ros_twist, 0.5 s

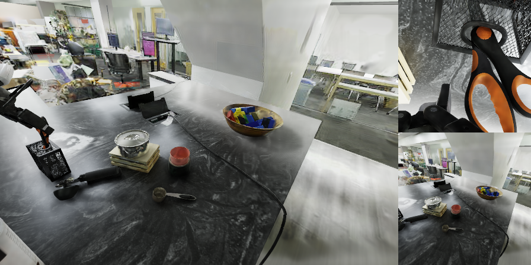R 455 365 159, 47 4 -88, -17 98 -5, 88. Camera 308 -288 474, 76 39 -52, 51 -86 9

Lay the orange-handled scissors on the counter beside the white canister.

twist: {linear: {x: 0.000, y: 0.002, z: 0.000}, angular: {x: 0.00, y: 0.00, z: 0.00}}
gripper: {position: 0.087}
